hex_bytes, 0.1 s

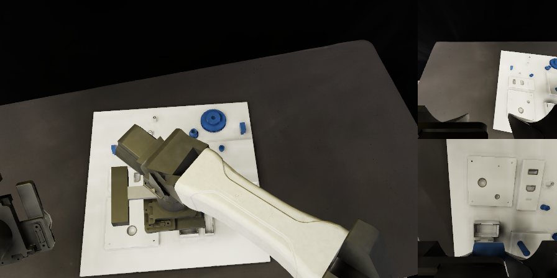R -30 659 185, -13 99 1, -12 -2 99, 56. L -291 545 121, -18 70 69, 97 1 24, 74. Camera 754, 0 89 45, 100 1 0

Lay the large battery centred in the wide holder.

82480381B8067F780C53A80080080080080080000D
